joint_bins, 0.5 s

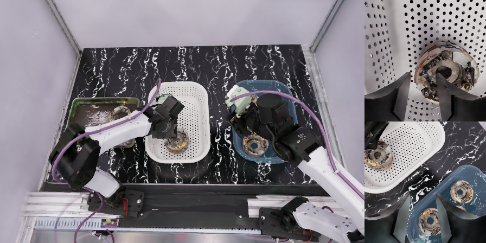R joints 41 62 59 -27 -5 -18, 250 -77 265, 59 64 -49, 80 -55 24, 41. L joints -36 85 51 -35 -17 -40, 254 155 73, 44 3 -90, 12 -99 3, 41. Camera -161 -2 973, 47 10 -88, 13 -99 -4

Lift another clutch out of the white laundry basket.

128 128 128 128 128 128 120 128 128 128 128 128 128 122
